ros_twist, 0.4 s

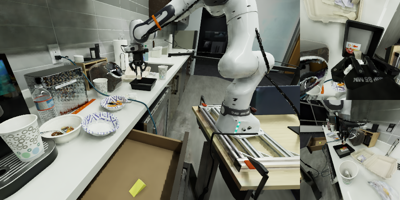R 496 -379 106, -3 1 -100, -99 12 3, 30. Camera 426 613 377, -1 -90 -43, -100 1 0

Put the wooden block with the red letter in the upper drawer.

twist: {linear: {x: -0.004, y: 0.148, z: 0.004}, angular: {x: -0.02, y: 0.00, z: -0.11}}
gripper: {position: 0.000}
